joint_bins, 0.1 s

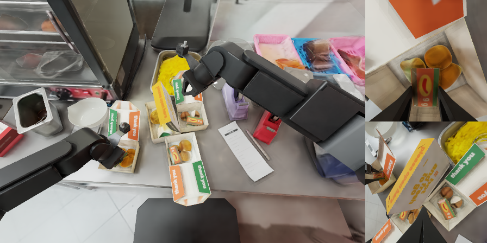R joints -46 20 59 -90 -65 -8 72, 555 19 192, 8 52 -85, 73 -61 -31, 0. L joints 12 -50 -51 106 44 10 -69, 392 258 35, 8 -5 -100, -57 -82 0, 35. Torso joints 20. Base. Camera 220 27 595, 49 0 -87, 0 -100 0

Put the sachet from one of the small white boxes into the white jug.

128 128 128 128 128 128 128 0 128 128 128 128 129 127 129 70 128 128 128 128
